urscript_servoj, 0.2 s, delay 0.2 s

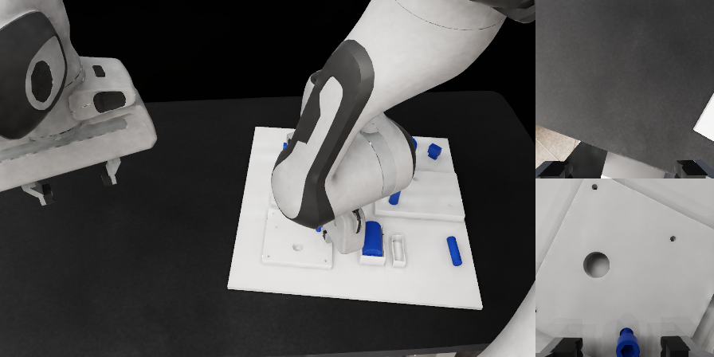R joints 8 24 5 -144 -10 168 -39, 433 -131 37, 0 0 -100, 96 28 0, 44. L joints -5 -31 -5 -163 -4 132 19, 334 190 256, 0 -1 -100, 33 -94 1, 58. Camera -121 3 710, 70 -6 -71, -8 -100 0
servoj([0.1445, 0.4134, 0.0892, -2.5202, -0.1670, 2.9254, -0.6812]) # right
rq_move(110) # right
servoj([-0.0869, -0.5324, -0.0948, -2.8362, -0.0743, 2.3051, 0.3238]) # left
rq_move(65) # left

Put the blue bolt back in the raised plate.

servoj([0.1615, 0.4264, 0.0773, -2.5090, -0.1821, 2.9263, -0.6542]) # right
rq_move(109) # right
rq_move(66) # left
